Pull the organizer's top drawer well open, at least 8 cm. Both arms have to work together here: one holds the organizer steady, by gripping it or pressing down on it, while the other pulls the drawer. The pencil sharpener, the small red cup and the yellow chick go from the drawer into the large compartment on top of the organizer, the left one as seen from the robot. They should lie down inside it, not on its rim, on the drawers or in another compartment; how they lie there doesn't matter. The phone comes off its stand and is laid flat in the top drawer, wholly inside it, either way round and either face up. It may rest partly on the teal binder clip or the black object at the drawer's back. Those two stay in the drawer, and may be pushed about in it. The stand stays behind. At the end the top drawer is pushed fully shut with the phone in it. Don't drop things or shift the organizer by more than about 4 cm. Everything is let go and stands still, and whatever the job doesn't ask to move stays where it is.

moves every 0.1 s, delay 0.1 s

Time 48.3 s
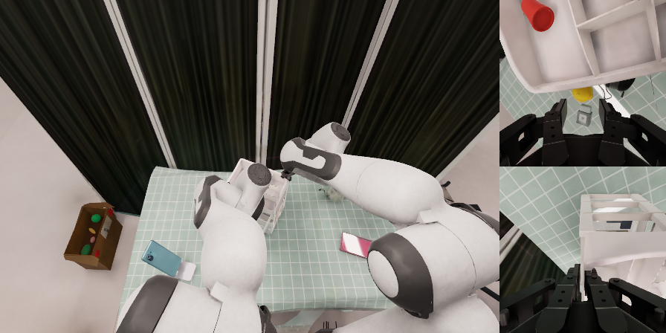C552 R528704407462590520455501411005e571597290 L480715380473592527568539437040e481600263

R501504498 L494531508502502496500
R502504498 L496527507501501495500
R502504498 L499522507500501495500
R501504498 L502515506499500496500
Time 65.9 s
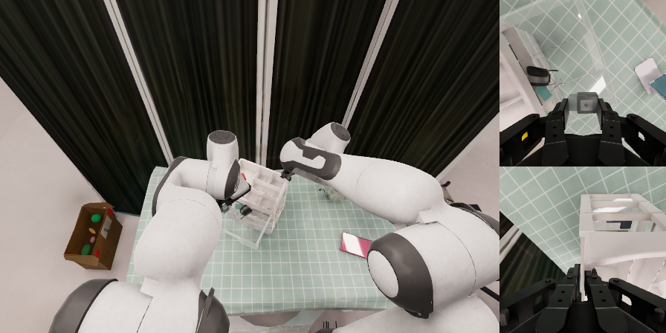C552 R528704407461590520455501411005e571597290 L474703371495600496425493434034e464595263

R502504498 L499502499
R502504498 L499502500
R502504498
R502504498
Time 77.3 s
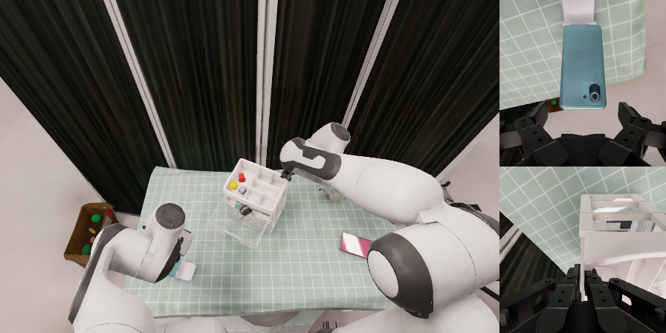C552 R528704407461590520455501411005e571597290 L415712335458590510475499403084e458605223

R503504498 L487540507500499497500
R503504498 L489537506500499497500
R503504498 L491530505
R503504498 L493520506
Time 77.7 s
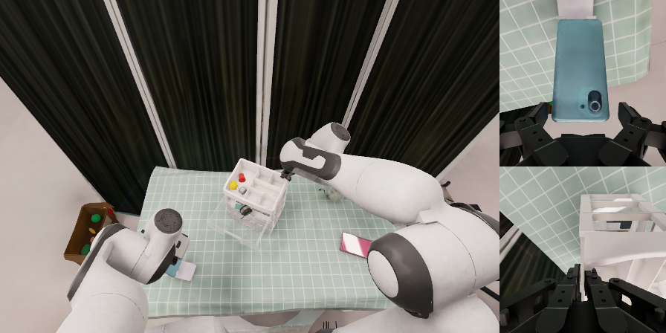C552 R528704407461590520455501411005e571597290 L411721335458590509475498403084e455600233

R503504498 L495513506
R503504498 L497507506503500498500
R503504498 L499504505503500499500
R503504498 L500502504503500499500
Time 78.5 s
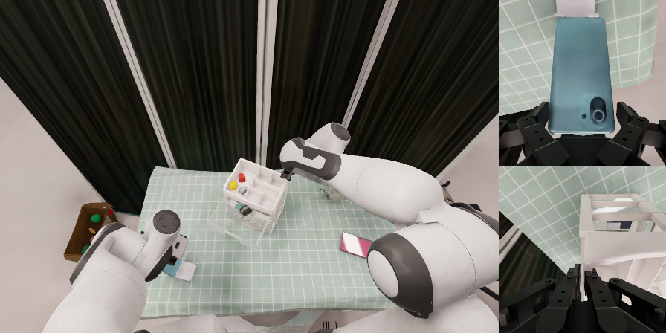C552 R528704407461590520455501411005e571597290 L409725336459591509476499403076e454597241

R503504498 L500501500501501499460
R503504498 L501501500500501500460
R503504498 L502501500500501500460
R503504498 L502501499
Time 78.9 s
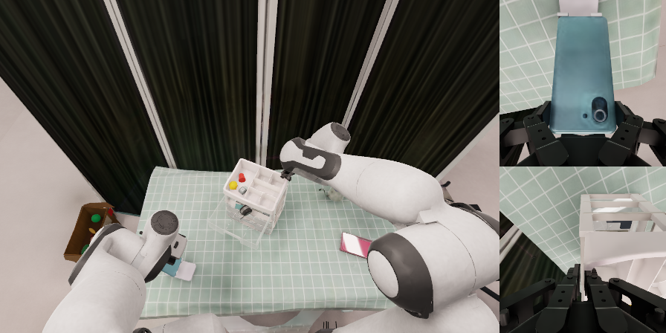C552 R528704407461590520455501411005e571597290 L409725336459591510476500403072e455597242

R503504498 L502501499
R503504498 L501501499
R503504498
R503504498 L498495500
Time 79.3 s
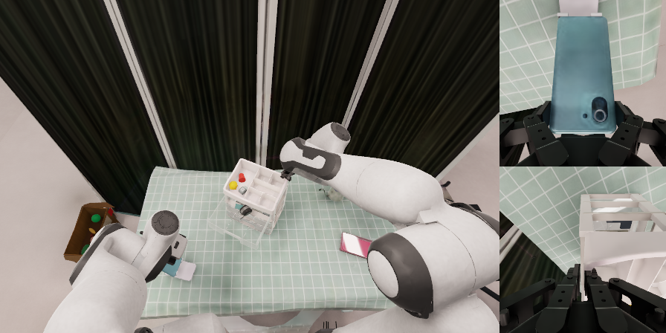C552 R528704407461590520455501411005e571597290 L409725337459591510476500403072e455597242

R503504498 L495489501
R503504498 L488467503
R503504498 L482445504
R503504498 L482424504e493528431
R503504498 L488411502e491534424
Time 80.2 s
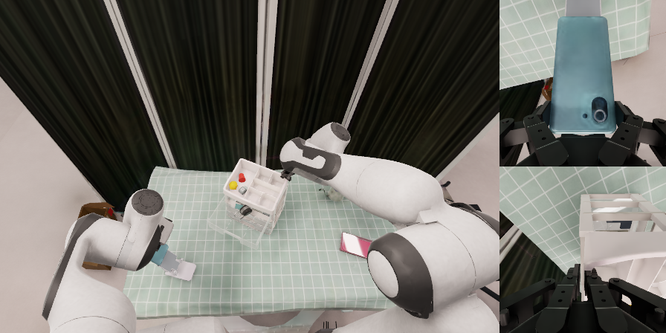C552 R528704407461590520455501411005e571597290 L402701339456589512475501403072e456604225

R503504498 L508497493498500496490
R503504498 L508497493498500496490
R503504498 L506496495499500497490
R503504498 L503494496
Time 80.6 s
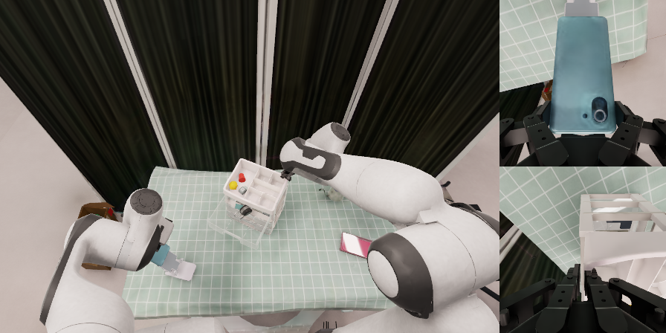C552 R528704407461590520455501411005e571597290 L403701338459590511475500403072e455605223

R503504498 L501495497
R503504498 L499496499
R503504498
R503504498
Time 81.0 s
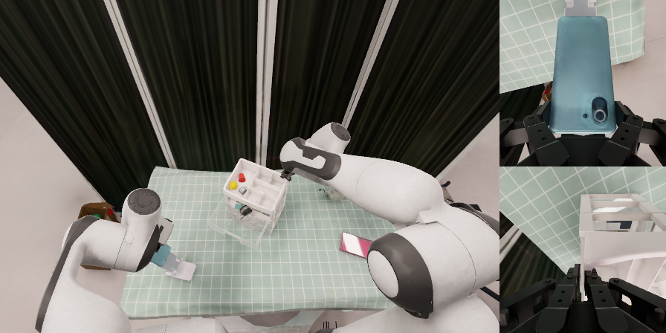C552 R528704407461590520455501411005e571597290 L404699337460591511475501403072e454607220

R503504498
R503504498 L499502501
R503504498 L499502501
R503504498 L499502501
R503504498 L499502501
R503504498
R503504498
R503504498
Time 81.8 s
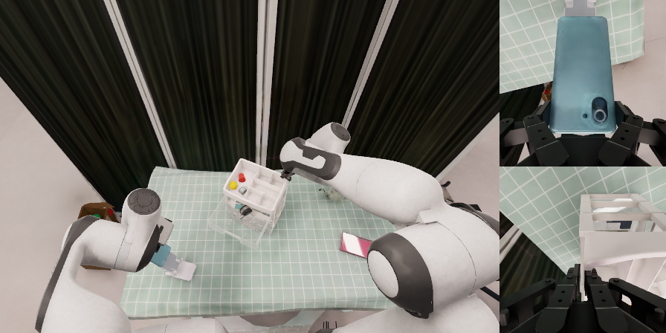C552 R528704407461590520455501411005e571597290 L404700337460591511475500403072e454606220

R503504498
R503504498 L499499502
R503504498 L499498502
R503504498
R503504498
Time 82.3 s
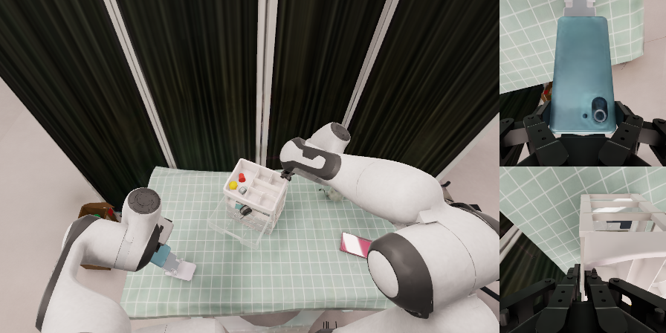C552 R528704407461590520455501411005e571597290 L404700337460591510475500403072e454606221

R503504498
R503504498
R503504498
R503504498 L514498506498501496490
R503504498 L528495512497502492490
R503504498 L538492517495504490490
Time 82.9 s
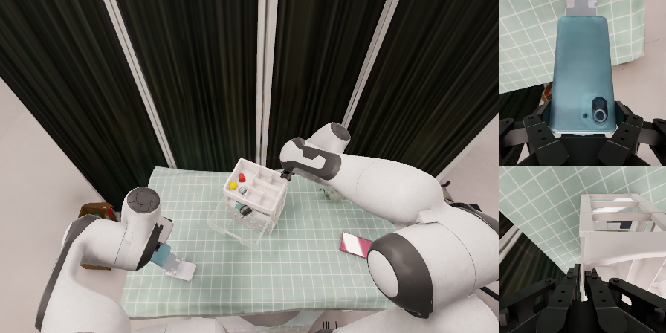C552 R528704407461590520455501411005e571597290 L405700338462592511475501403072e453606221

R503504498 L544490519493505489490
R503504498 L546489519492506488490
R503504498 L544490518492506488490
R503504498 L544490517491506488490
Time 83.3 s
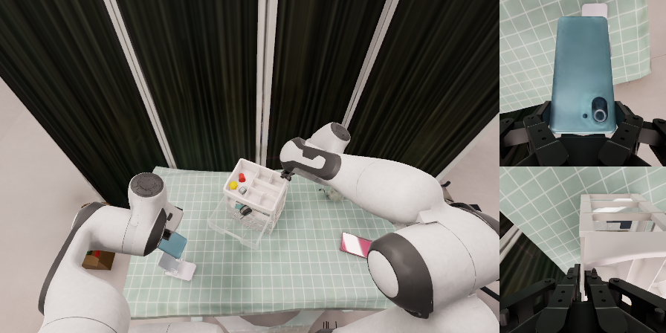C552 R528704407461590520455501411005e571597290 L417697345473596510472502404072e448604225

R503504498 L544491517491506488490
R503504498 L543492516491506488490
R503504498 L543494517491506488490
R503504498 L544496517491506487490
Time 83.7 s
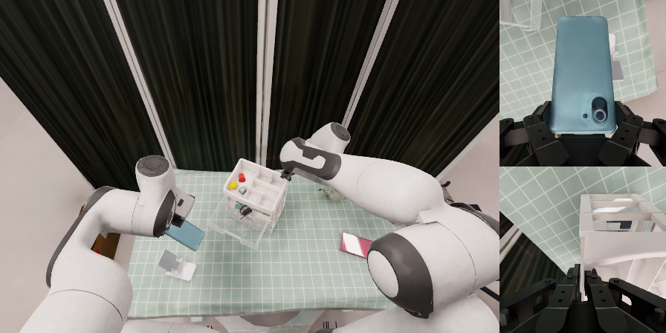C552 R528704407461590520455501411005e571597290 L430695351485599506468501405072e444601232

R503504498 L542498516491506487490
R503504498 L542501517491506487490
R503504498 L542503517491506486490
R503504498 L541504516491506487490
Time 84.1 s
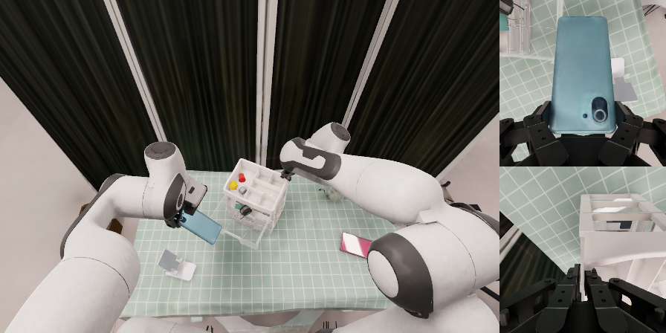C552 R528704407461590520455501411005e571597290 L443694357498600502464501407072e442598241

R503504498 L541506516491506487490
R503504498 L542507517491507487490
R503504498 L541508517492507487490
R503504498 L542509517492507487490
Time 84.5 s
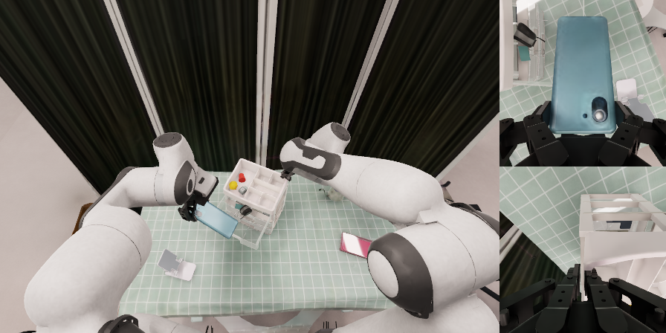C552 R528704407461590520455501411005e571597290 L456697363511599496460501409072e442596252

R503504498 L540509516492506487490
R503504498 L537508515493506488490
R503504498 L528505512494505490490
R503504498 L520508508495504493490
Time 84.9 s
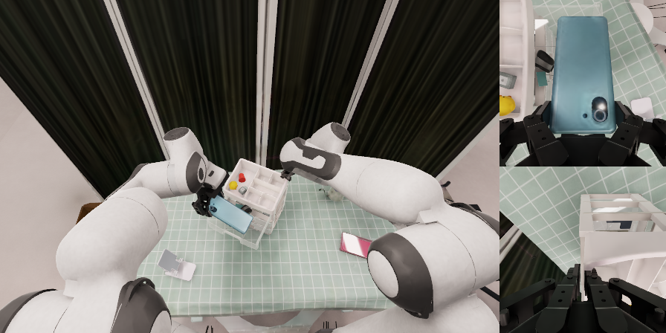C552 R528704407461590520455501411005e571597290 L468700369522597491456502410072e445594263

R503504498 L513509505496504495490
R503504498 L510510502496503495490
R503504498 L508509501497503496490
R503504498 L507508501498502496490
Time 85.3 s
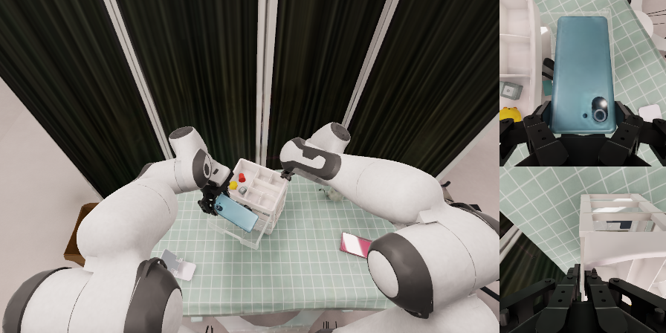C552 R528704407461590520455501411005e571597290 L471704371526596488454501411072e447595270

R503504498 L507507502499502497490
R503504498 L507506502499502497490
R503504498 L507506503500502497490
R503504498 L507506503500502497490
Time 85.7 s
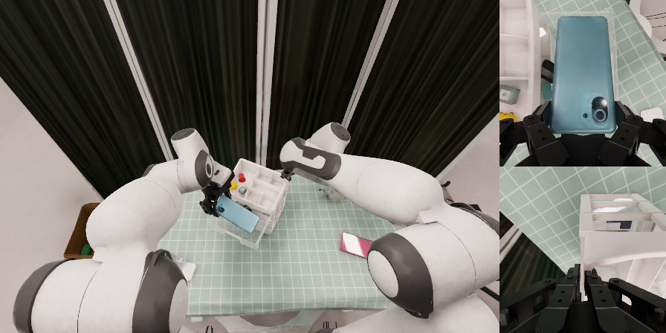C552 R528704407461590520455501411005e571597290 L473707372527595486454500411072e448595273

R503504498 L505504503500502497490
R503504498 L504501502500502497490
R503504498 L503499502
R503504498 L503497501
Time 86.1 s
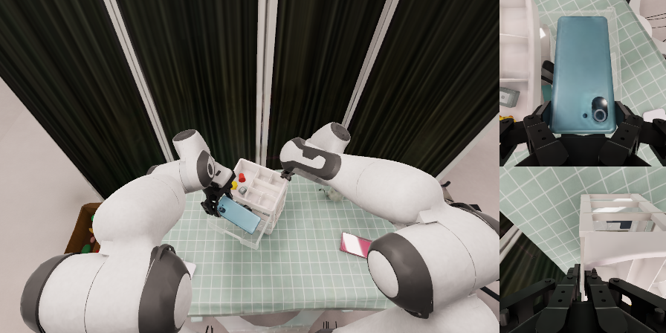C552 R528704407461590520455501411005e571597290 L473709372528595485453500412072e449595275

R503504498 L503497500
R503504498 L503497500
R503504498 L503498499
R503504498 L502498499
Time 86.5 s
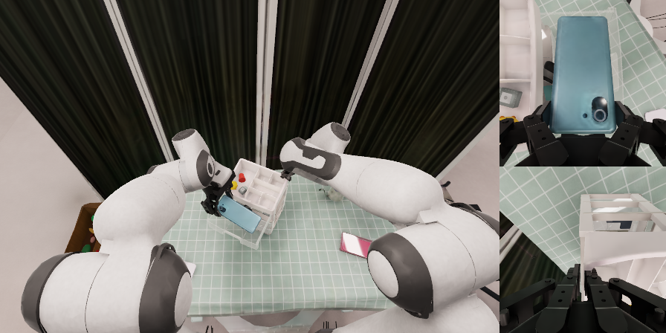C552 R528704407461590520455501411005e571597290 L474708373529595485452501412072e449595275

R503504498 L501498498
R503504498 L500499498
R503504498 L500499498
R503504498 L500499498
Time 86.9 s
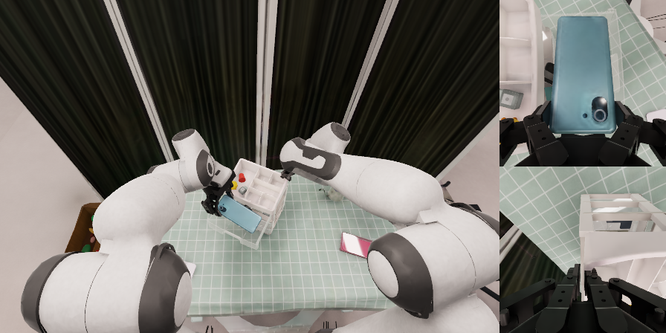C552 R528704407461590520455501411005e571597290 L474708373530594485452501412072e449595275

R503504498 L500499498
R503504498 L500499498
R503504498 L500499498
R503504498 L500499498
R503504498 L500499498
R503504498 L500506499
R503504498 L500514499
R503504498 L499521500
R503504498 L498528501
R503504498 L497533503
R503504498 L498535505
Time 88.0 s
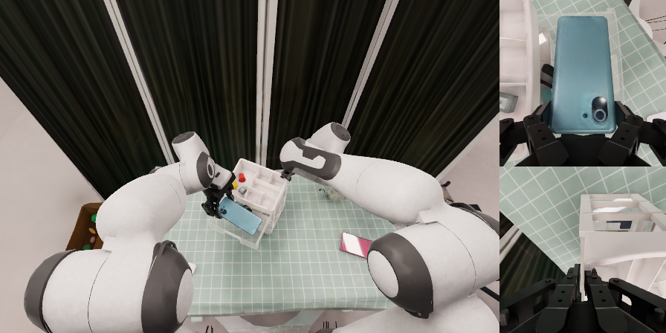C552 R528704407461590520455501411005e571597290 L475711372531594484452501412072e450595277

R503504498 L497532504
R503504498 L497527503
R503504498 L497523503
R503504498 L498519503
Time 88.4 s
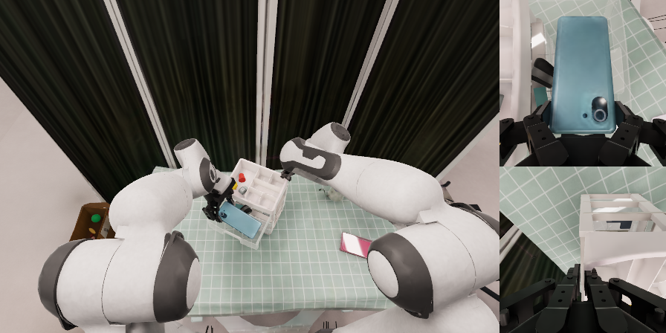C552 R528704407461590520455501411005e571597290 L474718372531594483452500412072e452596281

R503504498 L498516503
R503504498 L499515503
R503504498 L499512503
R503504498 L499511503
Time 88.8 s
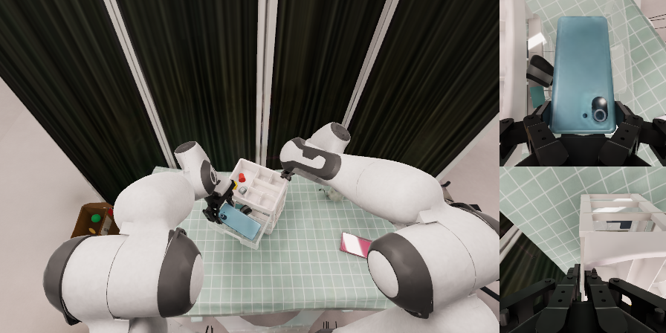C552 R528704407461590520455501411005e571597290 L474721372531594483452500412072e452596282

R503504498 L499509503
R503504498 L499509503
R503504498 L499509503502500501514
R503504498 L499509503502500501506
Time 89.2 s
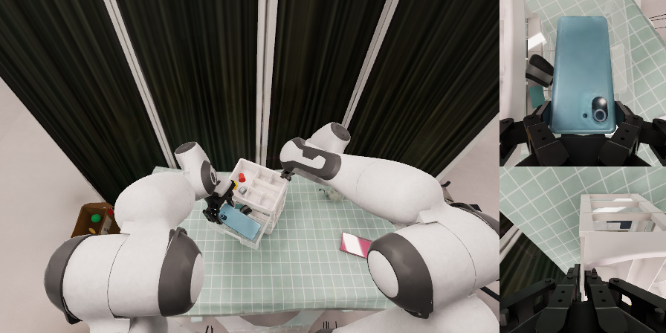C552 R528704407461590520455501411005e571597290 L474721372531594484452500412072e453596283

R503504498 L499508502501500501506
R503504498 L499506502
R503504498 L500504501
R503504498 L500503500
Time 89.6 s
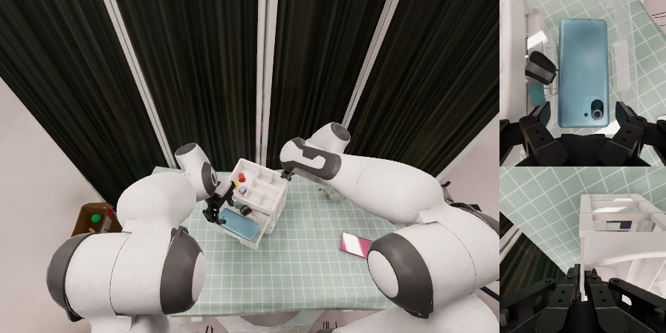C552 R528704407461590520455501411005e571597290 L474723372530594485452501412078e453597283

R503504498
R503504498
R503504498
R503504498
R503504498
R503504498
R503504498 L499487500
R503504498 L499475499
R503504498 L497457495
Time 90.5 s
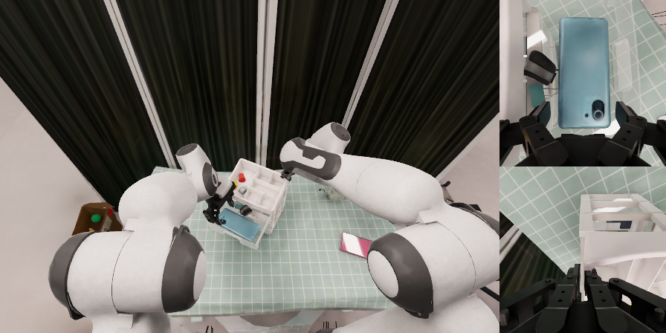C552 R528704407461590520455501411005e571597290 L474723372530594485452501413078e453597283

R503504498 L494441491
R503504498 L494446491
R503504498 L493460491
R503504498 L493478491
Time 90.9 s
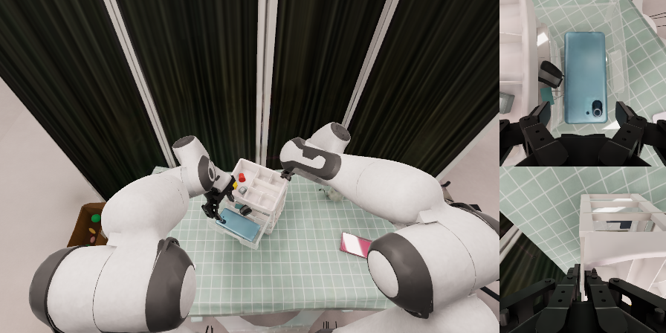C552 R528704407461590520455501411005e571597290 L474713373531594486451504413078e450595277

R503504498 L493490491497499502500
R503504498 L493495491497499502500
R503504498 L494496493497499502500
R503504498 L496495496
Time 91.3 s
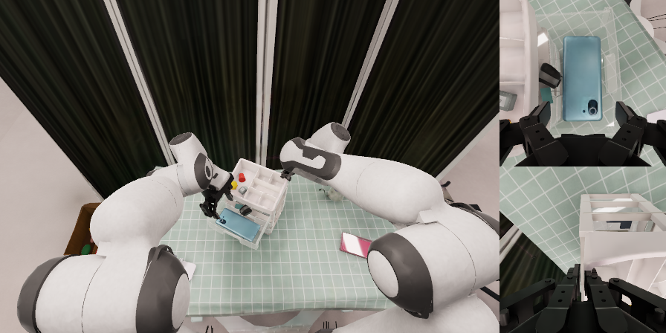C552 R528704407461590520455501411005e571597290 L473710371531594485451502413078e449595274

R503504498 L498495498
R503504498 L500496500
R503504498 L501498501
R503504498
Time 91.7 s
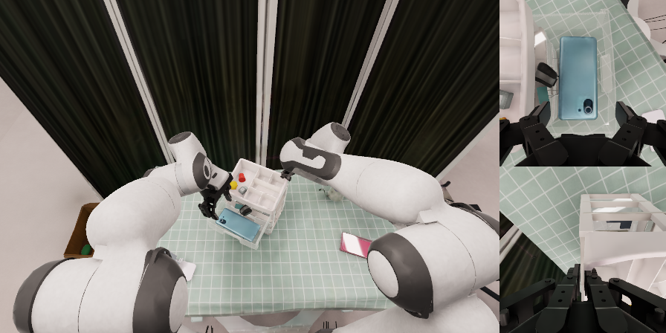C552 R528704407461590520455501411005e571597290 L472708370530594484452501412078e448595273

R503504498
R503504498
R503504498
R503504498 L493500488506498496460
R503504498 L486500476513495493460
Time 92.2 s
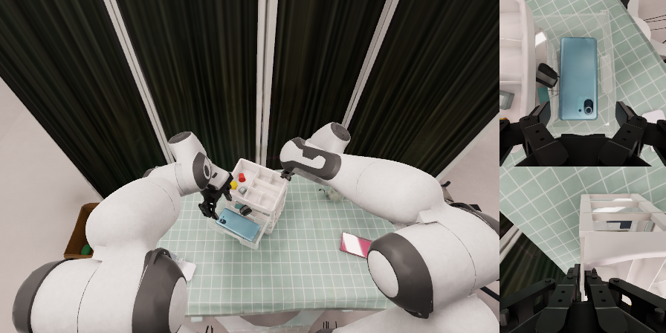C552 R528704407461590520455501411005e571597290 L472708370530594485452501412076e447595272

R503504498 L486500474514495492460
R503504498 L483498464518494490460
R503504498 L483496459521494488460
R503504498 L487497465519495489460
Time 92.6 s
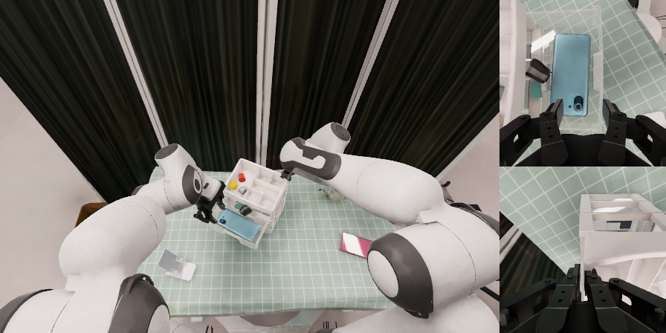C552 R528704407461590520455501411005e571597290 L468708364534594496457511410044e443595261

R503504498 L487500462520494487461
R503504498 L488503462522494486469
R503504498 L493519472518495489478
R503504498 L498533480513497491487
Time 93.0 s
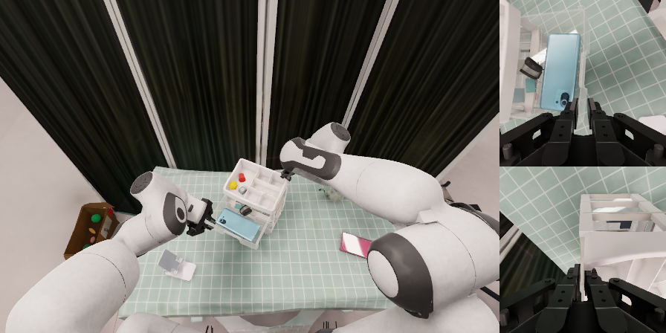C552 R528704407461590520455501411005e571597290 L462709354541590513464529411009e436599242

R503504498 L504529489508499494495
R503504498 L506536497505500497500
R503504498 L506541504503500499500
R503504498 L504539506e497488549
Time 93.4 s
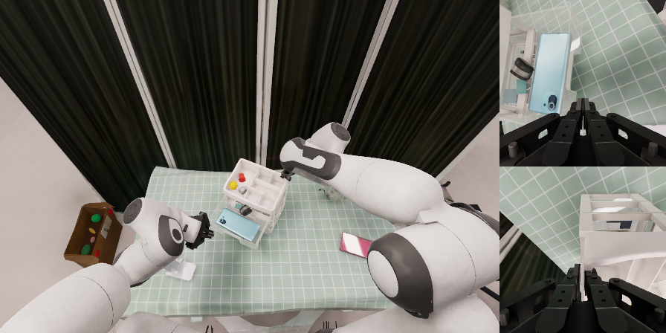C552 R528704407461590520455501411005e571597290 L462716350546586521468538413001e432601238

R503504498 L504532510
R503504498 L503523514
R503504498 L504514520
R503504498 L505510523
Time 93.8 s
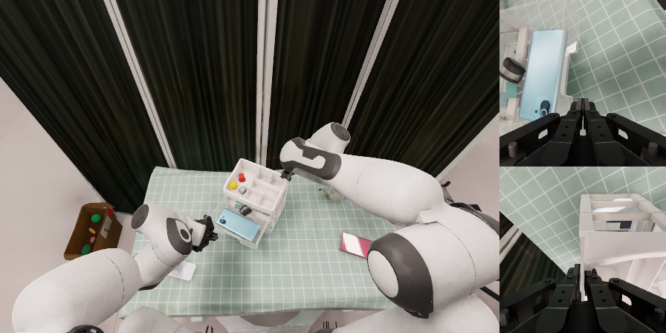C552 R528704407461590520455501411005e571597290 L465723351547586521468538413001e431598248

R503504498 L509508531504499500499
R503504498 L512509537506498499499
R503504498 L514510542507498499499
R503504498 L515511544508497499499e523494557
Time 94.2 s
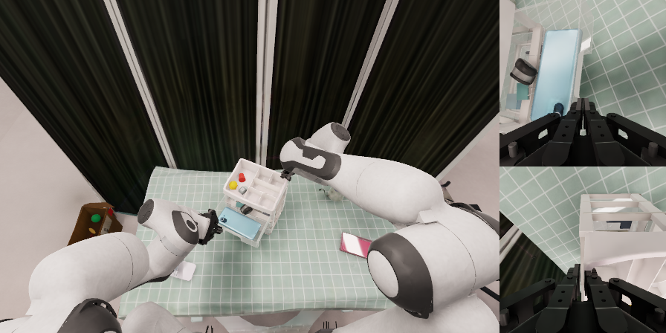C552 R528704407461590520455501411005e571597290 L469723359550584524470542414001e431597257

R503504498 L515511545508497500499e533495556
R503504498 L514511545508497501499
R503504498 L506511535506498504499
R503504498 L504511533505498504499
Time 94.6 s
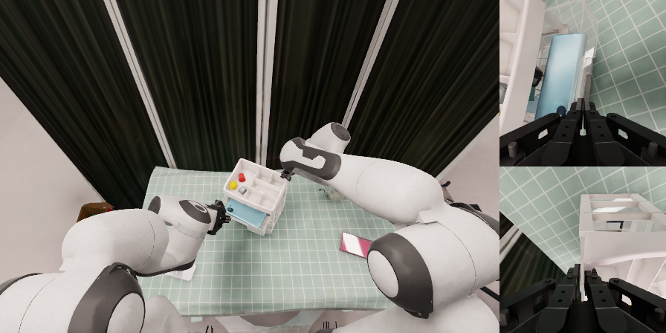C552 R528704407461590520455501411005e571597290 L476723370553579531475550417001e435596269

R503504498 L502511530505498503499
R503504498 L502510528505498502499
R503504498 L500510523504498502499
R503504498 L500509520503499503499
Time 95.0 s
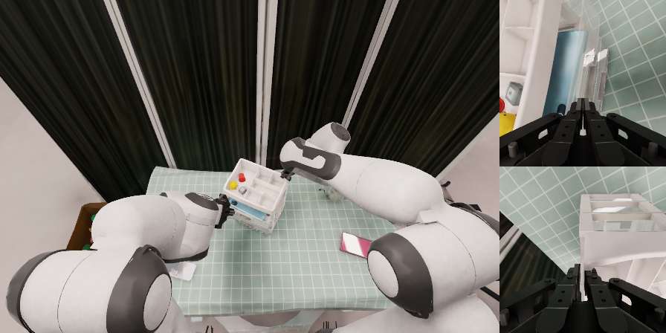C552 R528704407461590520455501411005e571597290 L479724377553577535477553418001e443596276

R503504498 L499508518502499503499
R503504498 L499508516501499503499
R503504498 L498508513501499503499
R503504498 L497508512501499503499
